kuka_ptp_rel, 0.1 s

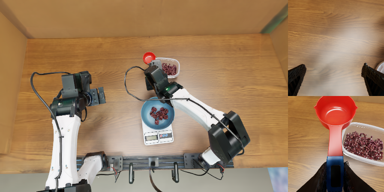R joints 37 100 69 -19 18 21, 404 -11 147, 69 13 -71, 18 -98 0, 20. L joints 6 68 64 -57 4 -2, 289 266 209, 48 -2 -88, 10 -99 7, 90. Camera 29 36 903, 34 0 -94, -3 -100 -1

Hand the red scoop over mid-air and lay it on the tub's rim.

R: PTP_REL {A1 -1.43, A2 1.74, A3 1.12, A4 -0.24, A5 1.18, A6 1.72}
R: GRIP(13.4)
L: PTP_REL {A1 -0.11, A2 0.19, A3 0.18, A4 -0.19, A5 -0.10, A6 -0.04}
L: GRIP(90.2)
